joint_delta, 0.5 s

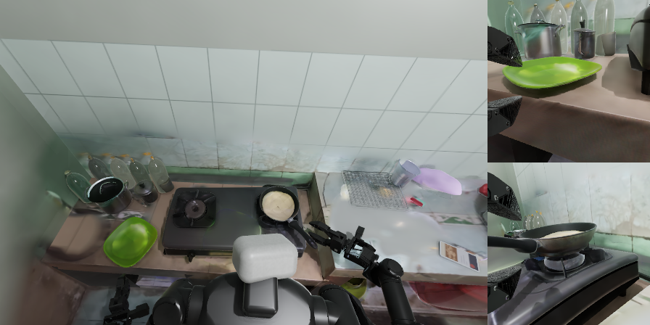R joints 22 -54 -19 -99 -148 56 -14, 398 -264 278, 55 78 -30, -27 -17 -95, 65. L joints 53 21 37 -81 -52 -24 23, 153 622 68, 88 30 -37, -35 -12 -93, 41. Camera -89 49 1310, 64 3 -76, 7 -100 3

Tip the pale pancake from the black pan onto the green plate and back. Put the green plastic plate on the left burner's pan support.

R495520523464514461489492 L459533481553499496507493
